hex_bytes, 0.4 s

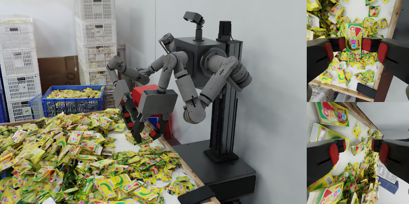R -125 802 1804, 39 64 -67, 31 -77 -56, 106. L -31 735 1450, -23 96 17, 89 14 43, 28. Camera 883, 0 34 94, 100 0 0

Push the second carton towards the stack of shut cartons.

7FB8A28C280080080000C800800800800800800D43
